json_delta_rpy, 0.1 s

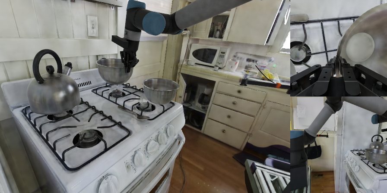R 754 -275 156, 19 -10 -98, 89 -40 22, 7. Camera 406 381 340, 31 -86 -41, -93 -37 6

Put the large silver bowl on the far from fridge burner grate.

{"arm": {"position": {"x": 0.2, "y": -0.7, "z": -2.2}, "rotation": {"roll": -0.1, "pitch": 0.2, "yaw": -0.3}, "grip": 0.00}}
